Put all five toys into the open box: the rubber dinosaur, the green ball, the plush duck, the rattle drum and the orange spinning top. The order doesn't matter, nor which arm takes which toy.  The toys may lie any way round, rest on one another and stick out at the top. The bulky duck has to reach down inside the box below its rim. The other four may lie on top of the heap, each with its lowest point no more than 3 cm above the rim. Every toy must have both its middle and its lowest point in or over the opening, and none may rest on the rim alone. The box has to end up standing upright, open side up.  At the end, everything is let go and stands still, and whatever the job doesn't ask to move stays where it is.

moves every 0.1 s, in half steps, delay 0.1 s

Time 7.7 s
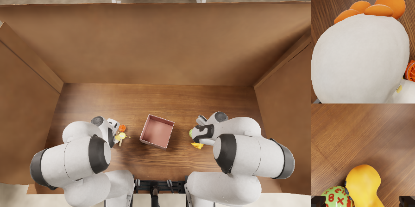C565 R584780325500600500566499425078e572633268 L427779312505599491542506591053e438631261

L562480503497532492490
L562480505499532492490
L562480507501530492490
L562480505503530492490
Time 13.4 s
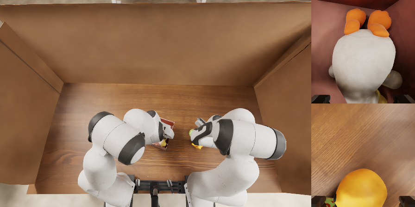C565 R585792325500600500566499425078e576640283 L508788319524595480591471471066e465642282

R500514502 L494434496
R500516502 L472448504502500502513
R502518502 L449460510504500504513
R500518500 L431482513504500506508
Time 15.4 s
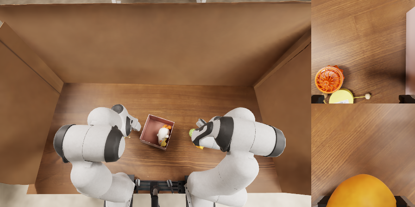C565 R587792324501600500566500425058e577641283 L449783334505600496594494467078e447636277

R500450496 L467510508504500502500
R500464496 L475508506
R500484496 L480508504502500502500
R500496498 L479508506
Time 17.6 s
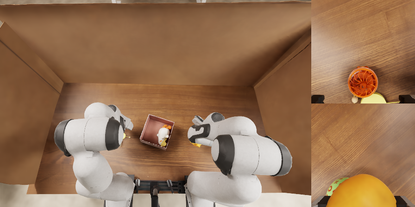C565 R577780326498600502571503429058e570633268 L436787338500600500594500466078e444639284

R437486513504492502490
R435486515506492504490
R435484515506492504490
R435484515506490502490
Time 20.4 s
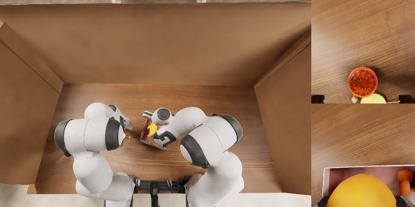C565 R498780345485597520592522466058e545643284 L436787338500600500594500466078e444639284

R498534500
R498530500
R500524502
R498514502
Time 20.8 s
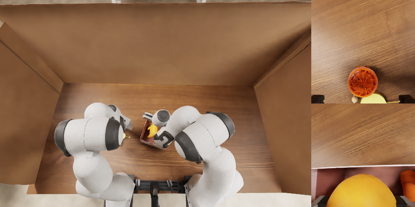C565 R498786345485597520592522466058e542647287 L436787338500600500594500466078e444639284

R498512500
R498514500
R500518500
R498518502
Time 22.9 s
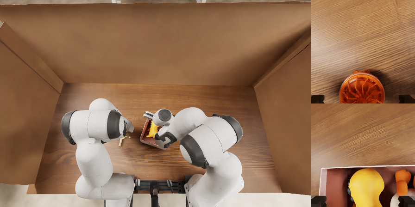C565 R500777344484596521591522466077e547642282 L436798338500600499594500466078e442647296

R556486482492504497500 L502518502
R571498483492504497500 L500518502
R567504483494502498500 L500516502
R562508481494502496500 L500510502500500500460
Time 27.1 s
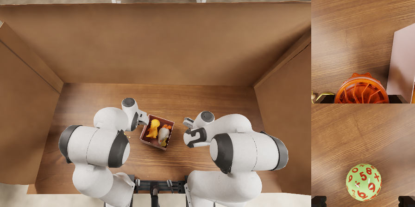C565 R566781327500600501587501450077e570634271 L463776340500600492598498479051e452635274

L561480511492490501490
L563484511492490499490
L564486509492490499490
L566492509492490501490
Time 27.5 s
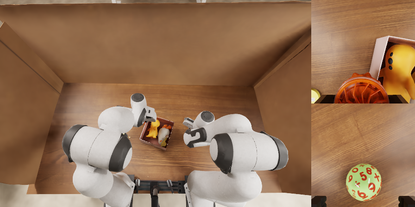C565 R566781327500600501587501450077e570634271 L476772342500599487599498487051e454635273

L567496513492488501490
L565502511492490501490
L561504511492490501490
L550514508494492502490
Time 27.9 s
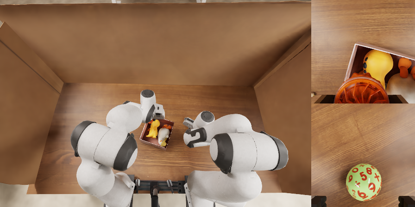C565 R566781327500600501587501450077e570634271 L489771344500598482600499495051e459637276

L544522507496494502490
L528532504496494500490
L520534506
L508522503
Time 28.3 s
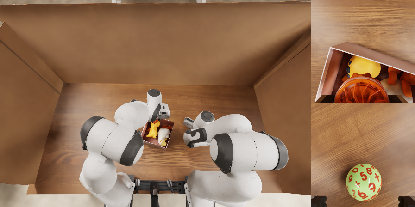C565 R566781327500600501587501450077e570634271 L496776345500598479600500500051e463640280

L504520502
L506518500
L506520500
L506518500
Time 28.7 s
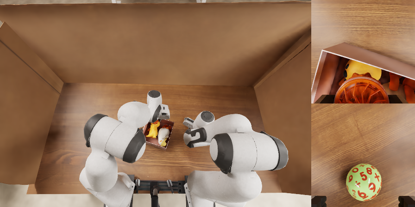C565 R566781327500600501587501450077e570634271 L497780345500598479600500500051e465642283

L504514502
L502516502
L504520502
L506518500
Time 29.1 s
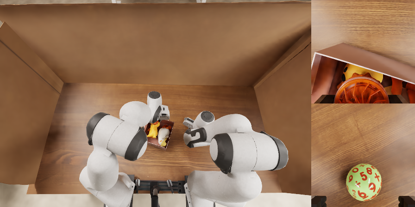C565 R566781327500600501587501450077e570634271 L497782345500598479600500500051e466644285

L506514500
L504506500
L502502502
hold
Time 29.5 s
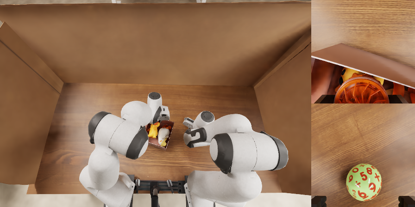C565 R566781327500600501587501450077e570634271 L497784345500598479600500500051e467645286

L504502500
L504502500
hold
hold
hold
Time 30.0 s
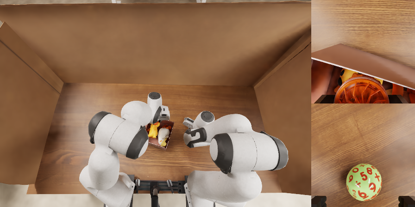C565 R566781327500600501587501450077e570634271 L497784345501598479600499500051e467645286

hold
hold
R502518500 L500500500500500500514
R502536500 L500500500500500500513
R502550502 L500500500500500500512
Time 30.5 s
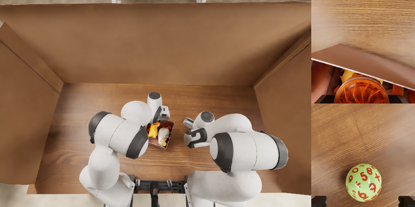C565 R567783327500600501587500450077e570635273 L497784345501598479600499500055e467645286

R502546506
R502536506 L500478502
R502532502 L500456504
R502528502 L482442499502496502516
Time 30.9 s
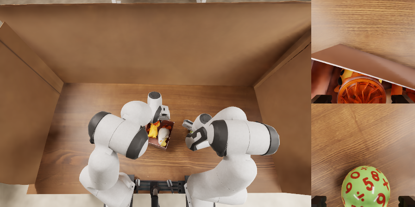C565 R567792327500600501587501450077e571641284 L498782345501598479600499500062e466644285

R502526502 L465446489502492504516
R500522502 L446478478504488502510
R500520502 L440498475504484502500
R502518502 L436512475504484502500
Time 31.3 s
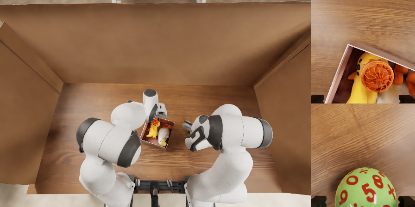C565 R567796327500600501587501450077e570644290 L490774343501598480600500508078e460638278

R502516502 L440510477504484500500
R500510502498500500460 L441506479506484500500
R500504502498500500460 L438508477506484500500
R502502504500500498460 L440510475504484502500
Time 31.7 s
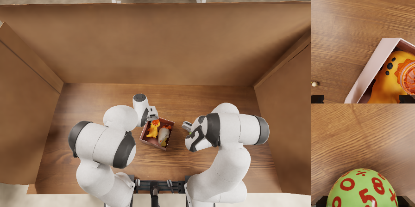C565 R567799327499600500587501450059e569646293 L477777339502599483598501520078e456637276

R502500502500500498460 L442510477504486502500
R500502500500500500460 L441510479504486500500
R502502500500500500460 L442512477504484500500
L440514477504484500500
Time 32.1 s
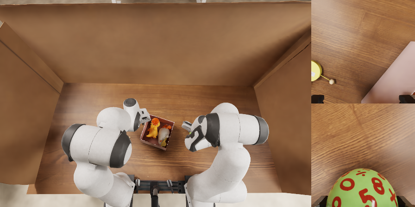C565 R567799327500600500587500450056e569646293 L464779335503599485595502531078e452635275

L444516478504486500500
R496482502 L445516480504486500500
R498464500 L447516480504486500500
R490444497 L453518484504490500500
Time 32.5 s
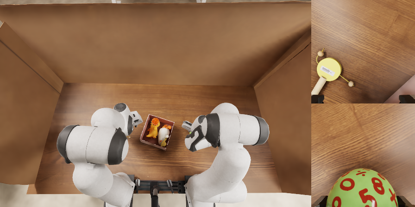C565 R567797328500600501587500450056e569645291 L452783331505599488591501542078e450635276

R484438497 L459518485502490500500
R476444498 L467514487502492500500
R480456496 L477510490502494500500
R484468497 L483508493
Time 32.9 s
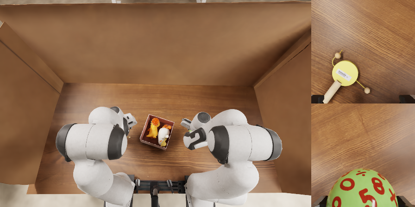C565 R563785328500600501587500450056e570637278 L443786328505599489587500549078e448636278

R492484497 L483510493502496500500
R498494498 L481510492502494500500
L485506493
L488504495502498500500
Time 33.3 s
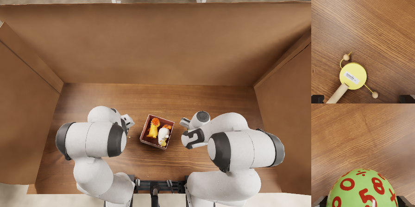C565 R561782328500600500587500450056e569635273 L439787326506599490586500552078e447637280

L490504495502496500500
L486508493
L492504495
L494504498500498500500
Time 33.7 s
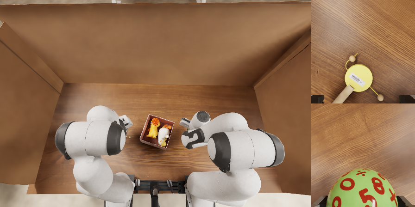C565 R561782328500600500587500450056e569635273 L437788325506599491585500553078e446638281

L492504497502496500500
L490504497
L494502498
hold
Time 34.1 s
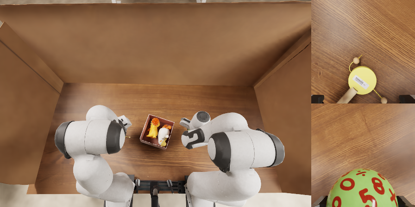C565 R561782328500600500587500450056e569635273 L435789325506599492584499555078e446638282

hold
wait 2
R476492496
R450482494
R433476489
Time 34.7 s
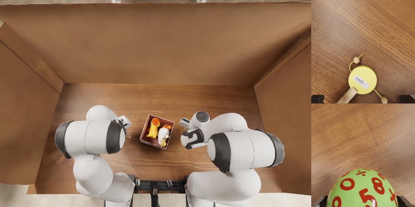C565 R558782327500600501587501451056e568634272 L436789325506599492584499555078e446638282

R435476489
R441478489
R438478491
R436478491
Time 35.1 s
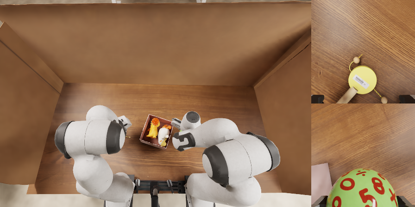C565 R545777325500600501587501451056e562632265 L436789325506599492584499555078e446638282

R434478491
R436478491
R436476491
R437478489
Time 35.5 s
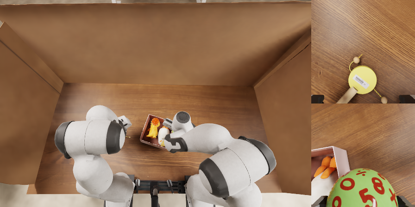C565 R531772323500600501587501451056e558631259 L436789325506599492584499555078e446638282

R437478489
R436478491
R436478491
R436480491
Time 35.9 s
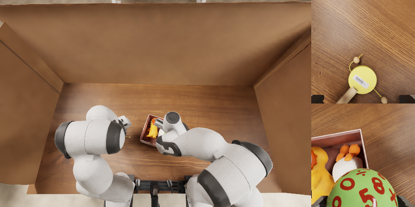C565 R518768321500600501587501451056e555631255 L436789325506599492584499555078e446638282

R436482491
R434484491
R434486491
R436494491
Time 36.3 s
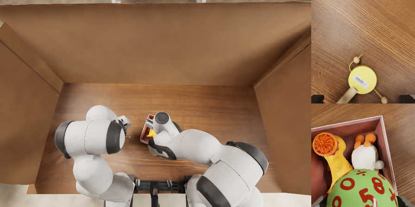C565 R503764319500600501587501451056e553631255 L436789325506599492584499555078e446638282

R442498494
R452514494
R460526495
R476538498
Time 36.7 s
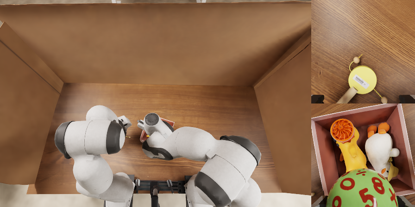C565 R493765317500600501587500451056e552632259 L436789325506599492584499555078e446638282

R486542501
R496538504
R496536502
R498532502
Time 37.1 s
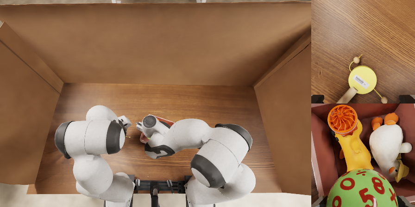C565 R491773317500600500587500451056e551636270 L436789325506599492584499555078e446638282

R498530502
R498528502
R498524502
R498516502
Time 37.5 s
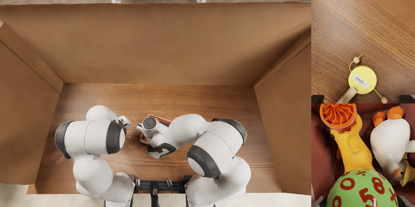C565 R491779317500600500587500451056e549638276 L436789325506599492584499555078e446638282

R498512502
R498512502
R498516502
R500516502
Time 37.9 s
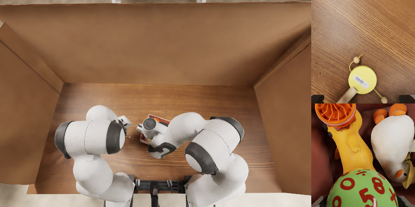C565 R491781317500600500587500451056e548640279 L436789325506599492584499555078e446638282

R500516502
R498512502
R498506502
hold
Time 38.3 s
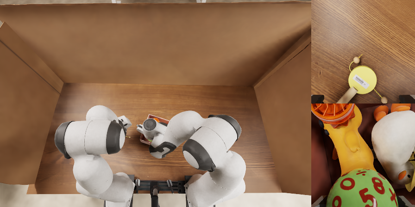C565 R491784317500600500587500451056e547641281 L436789325506599492584499555078e446638282

hold
hold
R500500500500502500523 L502516498
R500500500500502500523 L502532498
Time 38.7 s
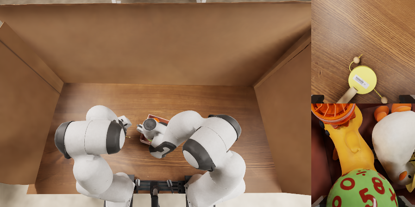C565 R491784317500600500587500450056e547641281 L436789325506599492584499555078e445639283

R500500500500500500522 L502544498
L502542502
R500478500 L502532502
R500456500 L500528500
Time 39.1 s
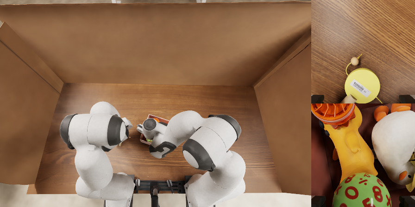C565 R491784317500600500587500450078e547641280 L436797324506599492584499555078e445643290

R512434501 L502526500
R522432502 L502524500
R518458499 L502514502
R532480502 L500512502
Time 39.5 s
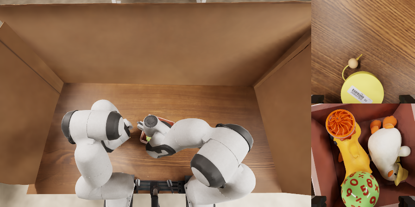C565 R493771318500600501587501450077e551635269 L436801324506599492584499555078e442647295

R550494506 L502514502
R571490515 L500520500
R563492511 L500518500
R560496507 L500510500500498500460
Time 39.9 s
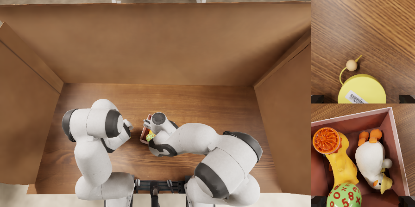C565 R504769320500600500587500450077e554632262 L437803324506599492584499555078e441649298

R563496511 L500504500500498500460
R565494513 L500504502500500500460
R563494513 L502504502500500500460e512504503
R563496511 L500504500498500500460e512504503
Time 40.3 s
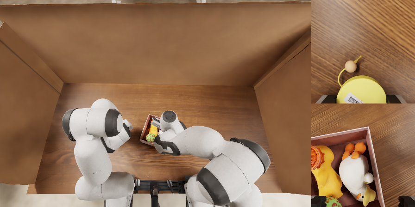C565 R519768323500600501587500450077e556631256 L437804324506600492583499556049e441650299

R565496511 L502502500498500502460
R563496511
R563494511
R563496511 L502484500
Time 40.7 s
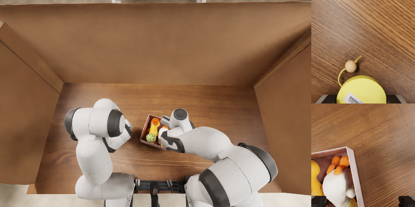C565 R531767325500600501587500450077e557630254 L437804324505600492583500555049e443649298

R563494511 L502466500
R561496511 L512444499
R559496511 L518438497
R552496508 L524440498
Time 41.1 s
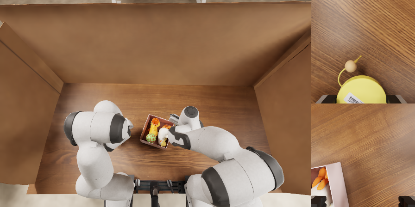C565 R544766328500600501587501450077e559630252 L438797324506599492583500555049e447644291

R546496507 L524446500
R526498504 L514466497
R524498504 L504488496
R528498504 L496502498
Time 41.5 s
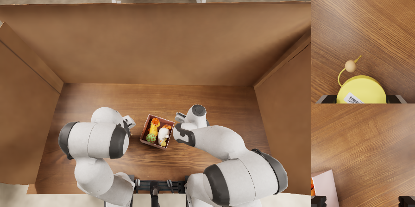C565 R552765330500600501587501450077e561630252 L442788324506599492583500556049e449637279

R524498504
R520500504
R516498503
R520500504
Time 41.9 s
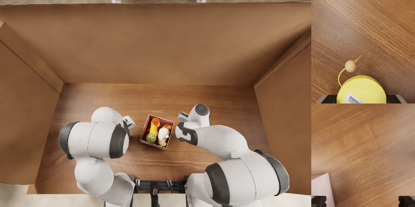C565 R556765330500600501587501450077e562630252 L442788324505599491583500556049e449637279

R518498503
R512500503
R516500503
R510500501
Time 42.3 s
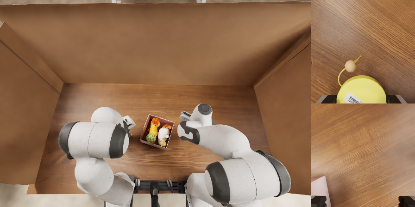C565 R560765331500600501587501450077e562629252 L442788324505599491583500556049e449637279

R510500501
R512500503
R514500503
R508500501
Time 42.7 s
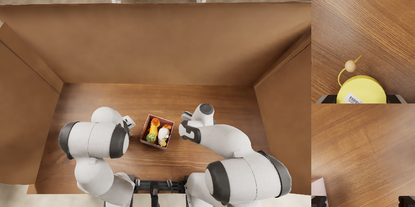C565 R562764331500600501587501450077e563629252 L442788324505599491583500556049e449637279

hold
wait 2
L524482504502496500490
L546466505502490502490
L562454505502488502490
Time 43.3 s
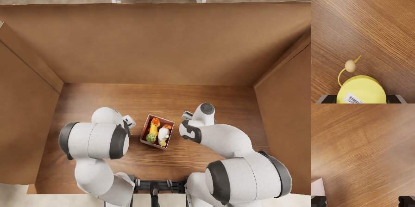C565 R562764331500600500587500450077e563629252 L445786325505600492582500558049e449636278

L556456500500486502490
L550460504500486502490
L556460504500488502490
L560464505502486502490
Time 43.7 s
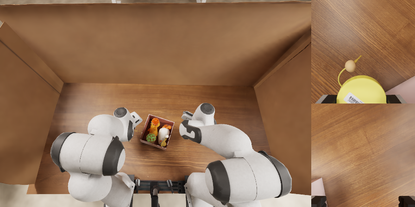C565 R562764331500600500587500450077e563629252 L457777327504600494576501565049e448632267

L560466507502486502490
L564470505502486504490
L564472505500484504490
L566478507500484502490
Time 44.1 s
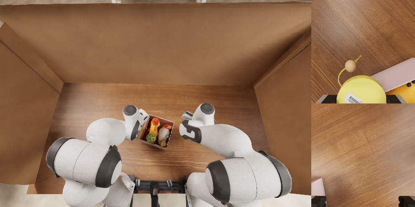C565 R562764331500600500587500450077e563629252 L470771328503600496568501573049e447631262

L566482509502486502490
L568488507502484502490
L568494507502484504490
L568498509502484504490
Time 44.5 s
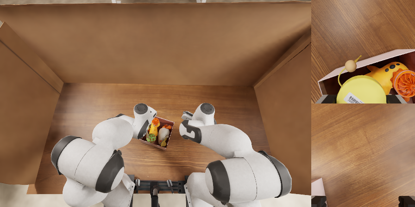C565 R562764331500600500587500450077e563629252 L486767330502600498558500582049e451631262

L568500509502484504490
L566504507502484504490
L564508509502484502490
L548524508502488502490
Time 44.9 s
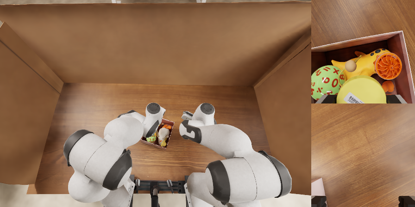C565 R562764331500600500587500450077e563629252 L498768332501600499549500587049e457633265

L532538506502494502490
L512544501
L506538500
L500520500
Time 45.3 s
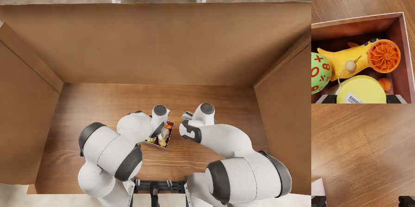C565 R562764331500600500587500450077e563629252 L504776333499600500545500589049e464637271

L502518502
L502518500
L502518500
L500516500
